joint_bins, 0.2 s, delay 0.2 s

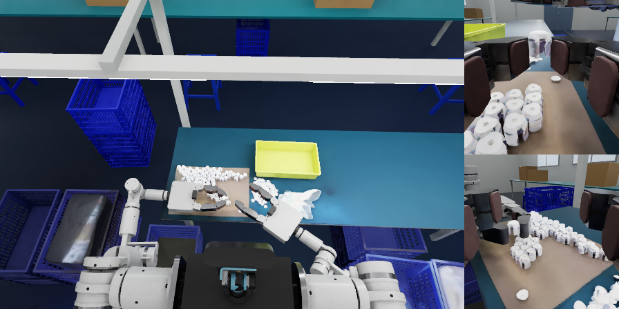R joints 87 -63 40 114 30 -1 165, 457 -20 157, 59 81 -1, 81 -59 -3, 101. L joints -104 -86 87 -78 -91 95 88, 461 74 82, -1 -100 -5, -100 1 -3, 26. Camera -89 2 1332, 55 3 -83, 4 -100 -1

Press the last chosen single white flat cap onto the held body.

128 127 128 128 128 128 128 255 128 127 129 129 128 127 128 65
